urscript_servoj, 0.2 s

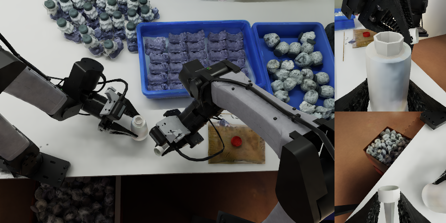R joints 44 112 78 -71 -47 -108, 132 -8 92, -64 39 -66, 55 83 -4, 24. L joints -20 97 17 37 71 41, 171 73 64, -12 -97 -21, -99 11 2, 45. Camera -3 -3 700, 36 2 -93, 30 -95 9
servoj([0.7740, 1.9581, 1.3605, -1.2434, -0.8121, -1.8905]) # right
rq_move(190) # right
servoj([-0.3534, 1.6956, 0.2881, 0.6427, 1.2348, 0.7195]) # left
rq_move(133) # left

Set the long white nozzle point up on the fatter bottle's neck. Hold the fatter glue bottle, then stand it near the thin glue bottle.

servoj([0.7146, 1.9065, 1.4448, -1.3574, -0.9642, -1.8077]) # right
rq_move(255) # right
rq_move(255) # left
